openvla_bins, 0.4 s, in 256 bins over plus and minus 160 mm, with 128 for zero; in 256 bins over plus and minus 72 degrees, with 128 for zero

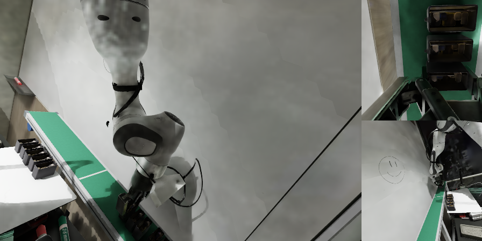R -169 292 476, -44 87 23, -46 0 -89, 50. Camera 511, 45 -86 -23

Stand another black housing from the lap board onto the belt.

128 128 128 128 128 128 29
